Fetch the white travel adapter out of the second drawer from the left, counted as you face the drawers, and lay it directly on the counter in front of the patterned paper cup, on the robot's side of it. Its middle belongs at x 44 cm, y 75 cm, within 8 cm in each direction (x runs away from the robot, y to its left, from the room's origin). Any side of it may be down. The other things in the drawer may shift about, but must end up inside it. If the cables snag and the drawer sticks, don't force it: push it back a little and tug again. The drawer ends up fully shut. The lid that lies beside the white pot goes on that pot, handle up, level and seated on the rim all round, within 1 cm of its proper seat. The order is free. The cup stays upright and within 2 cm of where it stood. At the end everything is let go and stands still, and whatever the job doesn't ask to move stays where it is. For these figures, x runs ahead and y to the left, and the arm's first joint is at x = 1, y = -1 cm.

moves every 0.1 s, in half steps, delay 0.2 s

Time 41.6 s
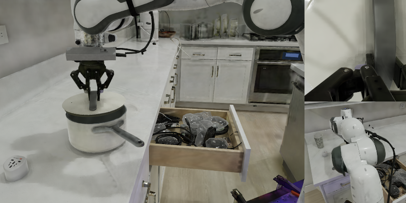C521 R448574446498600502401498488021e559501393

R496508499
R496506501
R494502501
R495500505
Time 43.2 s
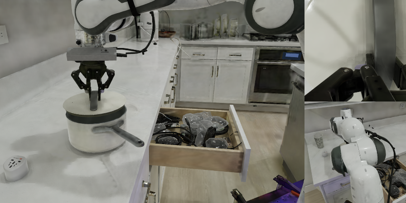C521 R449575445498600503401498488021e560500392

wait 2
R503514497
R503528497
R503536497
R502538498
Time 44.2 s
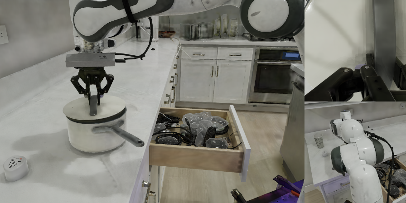C521 R448579446499600503401499488021e558502393

R509512494
R508512492
R508512492
R508512492
R510512491
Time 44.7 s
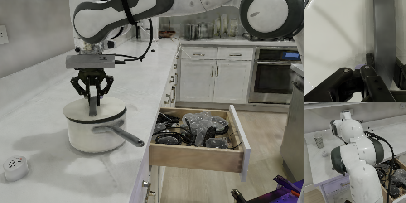C521 R448580446499600504401499488021e558502393

R510512491
R510510491
R510510491
R510510491
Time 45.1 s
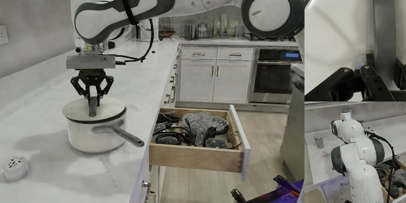C521 R447580446497600504401498488021e558501392

R510510491
R508510492
R507510494
R505510495
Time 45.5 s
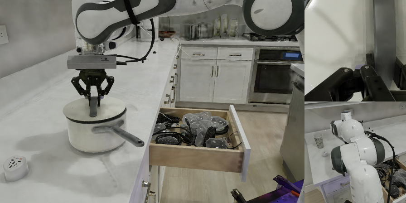C521 R448580446497600504401497488021e559501392

R505510495
R506510492
R508510492
R508510490
R510510490
R508510490
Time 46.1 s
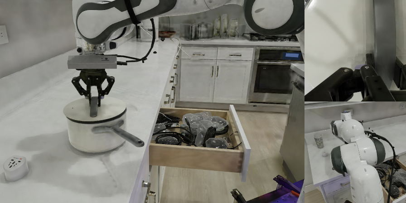C521 R448580446497600504401497488021e559501392

R506510490
R506510492
R506510492
R506510492
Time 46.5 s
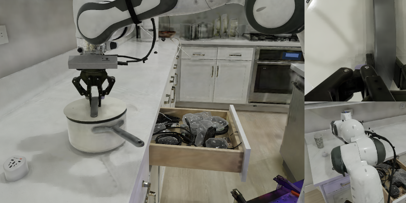C521 R449580446497600504401497488021e560500392

R506510492
R506510492
R505510493
R506508492498500498525
R506508492498500498525
R506508492498500498525
R505506493500500498517
R500480498500500498508
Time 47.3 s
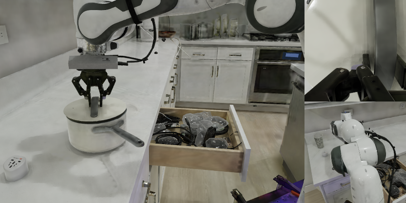C521 R449580445497600503401497488033e560500392

R497452503
R522426526500502500500
R544402547500504500500
R582412582500506502500
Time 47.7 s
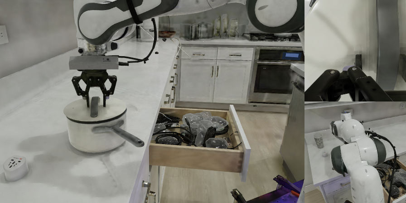C521 R450581445497600503401498488046e560500392

R612432604502508502500
R639458614500508500500
R651476613500506500500
R650484607500506500500
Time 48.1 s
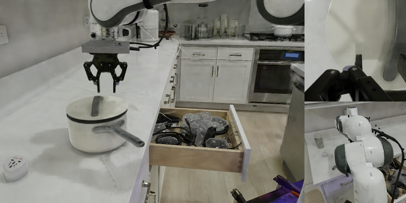C521 R457571453496600503400496491045e566496393

R643488605503506503500
R639496604505506503500
R637500604505506505500
R635508607505506505500
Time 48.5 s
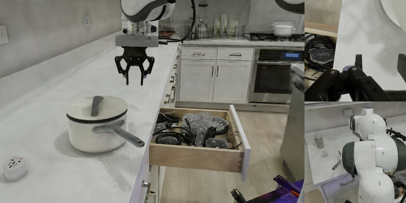C521 R483570472497600500400497498045e578490396

R634514609505506505500
R631522607505506503500
R627526608503506503500
R625532607503506505500
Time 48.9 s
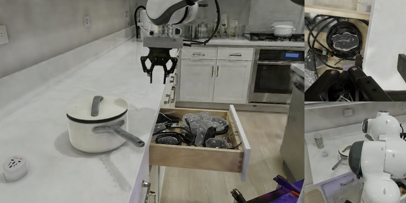C521 R505574487496600500400496503045e586488397

R621536608503506505500
R617540609504506507500
R616542613504506507500
R615546615504506507500
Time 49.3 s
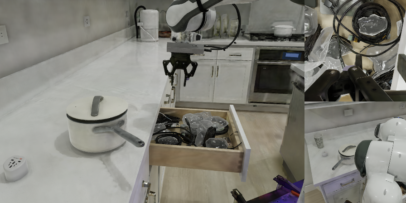C521 R527582501496600500400496508045e590488400

R617548617503506505500
R620548614504506507500
R624548611506504509500
R631548606507504511500
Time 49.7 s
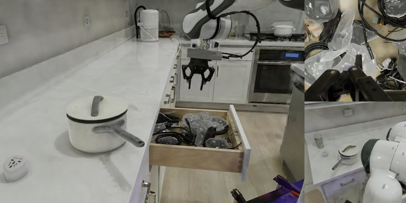C521 R547591514492600499401493513045e591489405

R636546600507502511500
R640546591507500513500
R643546586509500514500
R646546582510498518500
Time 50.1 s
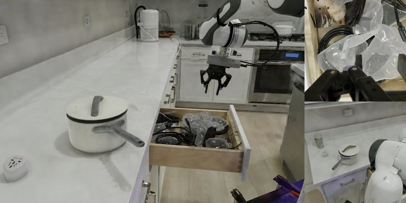C521 R568600524487599499402487516045e592492413

R647546579510498518500
R649546577510496518500
R650546581510496518500
R640554583511496522500
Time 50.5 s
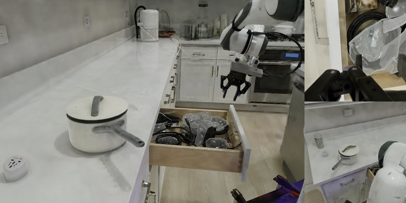C521 R589608530478598501404479518045e595495419

R631564581508494527500
R603586573508494537500
R578604570510492545500
R539616565514492550500
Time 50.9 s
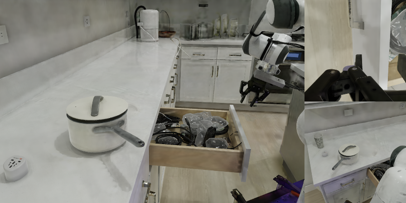C521 R615619535466594505408465518045e604502430

R513620558514492552500
R488614556514494550500
R474608555514494550500
R454578558513494538500
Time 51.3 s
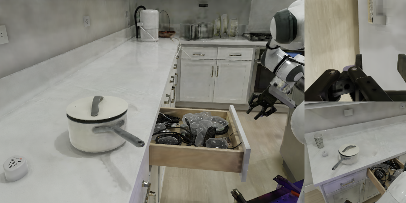C521 R622637538444582508419443516045e614515442

R440550559513494528500
R440520559510494516500
R445496554509494510500
R454486550507496505500
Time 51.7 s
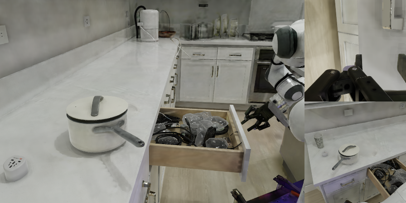C521 R615651539429570510431429515045e621527449

R459486546507498503500
R439488547507500503500
R409490552507500503500
R367490557507500503500
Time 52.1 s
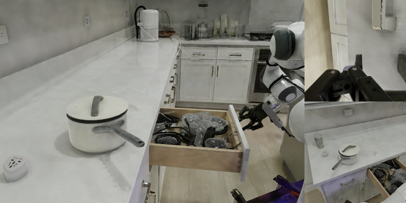C521 R609652541428568510433427512045e619529450

R333490559
R308490558
R298490557
R299488556
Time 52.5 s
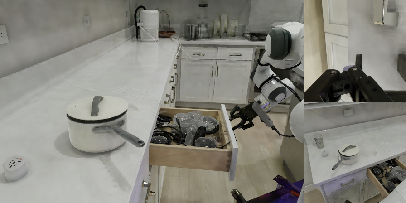C521 R595652545428568510433427511045e614529451

R309490554
R321490553
R330492555
R333496561
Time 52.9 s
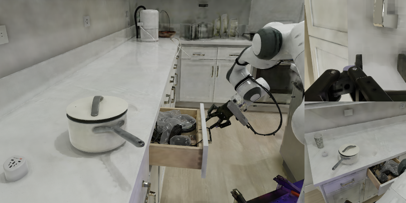C521 R567651549428568510432427511045e603529451

R330496563
R330498563
R326498564503502505500
R342498561503502505500
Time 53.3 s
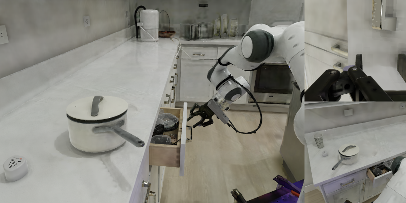C521 R546651551429569510432428511045e594532451

R363498558503502505500
R397498552505502505500
R427498549505502503500
R450500550505502503500
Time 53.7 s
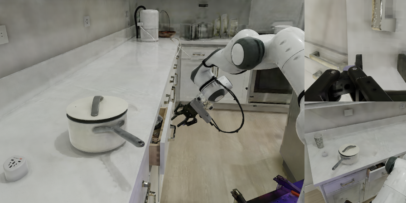C521 R525651554428569509432427511045e587538452

R460498550
R460498548
R457498545
R448498543
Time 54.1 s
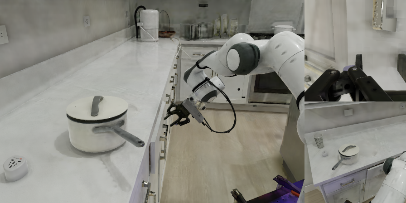C521 R517651556427568509433427511045e583542452

R441496540
R447496537
R459496536
R471496533
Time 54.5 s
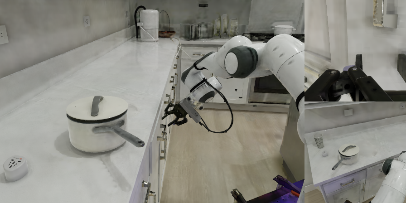C521 R514652557427568510433426512045e582544452

R480496531
R480494531
R480494531
R480492529
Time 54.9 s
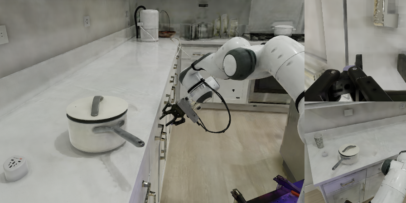C521 R512652558427568510433427512045e581546452

R480488529
R480482527
R479478525507500503500
R479476523
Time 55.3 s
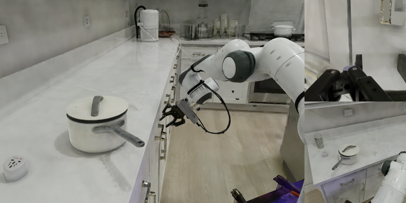C521 R512654558428568510433427512045e581548453

R478474521
R478474521
R503476514505500503540
R527476508502500502540
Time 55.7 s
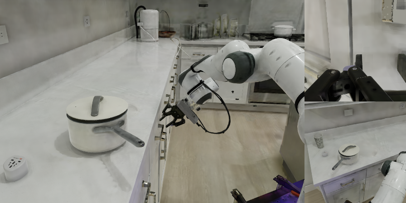C521 R512654559428569510432427512045e581548453

R571466496502500500540
R613454484502500500531
R640422474502498500523
R649390468502496500514
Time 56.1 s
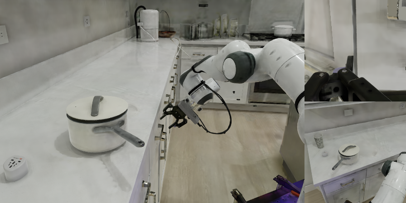C521 R515655559428569510432428513069e582547453

R623376464500496502506
R594380462500494502500
R557410460502494502500
R533442464502492500500
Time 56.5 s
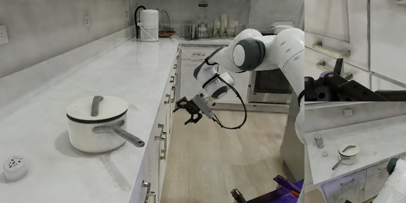C521 R534646560429569512432428515088e590537452

R519466467502492500500
R517476474502494500500
R516476480502494500500
R515472484504494499500
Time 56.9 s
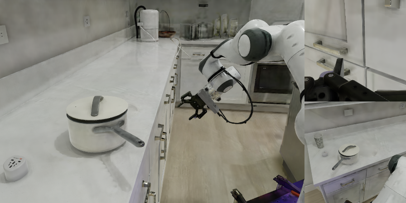C521 R537640557429569511432428515088e592530450

R514470489504496501500
R512476491
R509486494
R503496497
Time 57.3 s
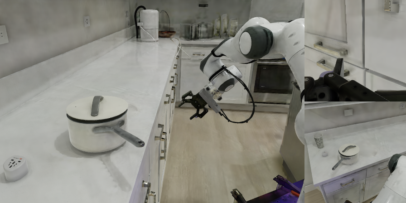C521 R538639556429569510432428513088e592528449

hold
R497506503
R497506505
R495504507
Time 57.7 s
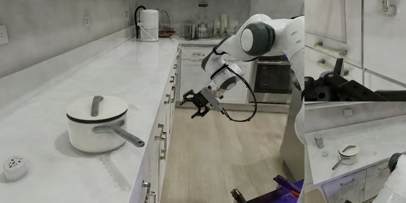C521 R540636554429569510432428512088e593525448

R495502507
R496502509
R495502507
R495502507
R497504507
R497504507
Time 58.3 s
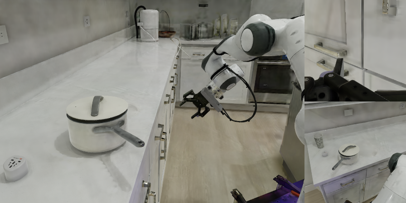C521 R540636554428569510432428512088e593525448

R497502507
R497500507
R497500507
R497500505
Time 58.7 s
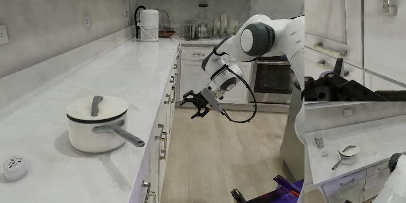C521 R539637554428569510432428512088e593526448

R499500504
hold
hold
hold
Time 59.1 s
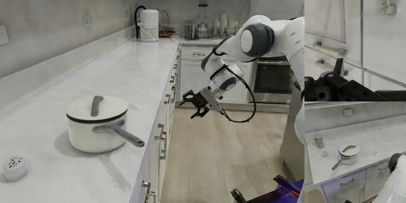C521 R539637555428569510432427512088e593526448

hold
R503476493498500490473
R501454487496500482473
R501410475494500466475
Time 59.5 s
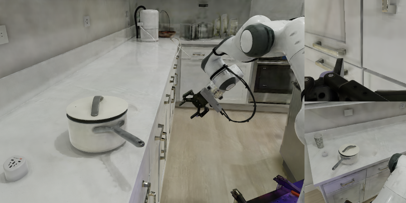C521 R539637555428569511432427512086e592526448

R502372463493500450485
R501340449493502442494
R499326434492502438500
R497332415493502442500
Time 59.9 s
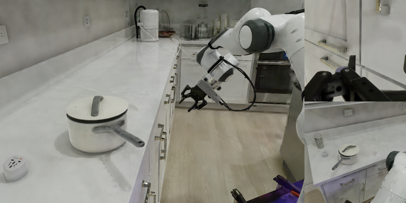C521 R538626555438578508423438512060e589520443

R495344399491502445500
R486364384491500453500
R473378375491500459500
R459398366493498469500
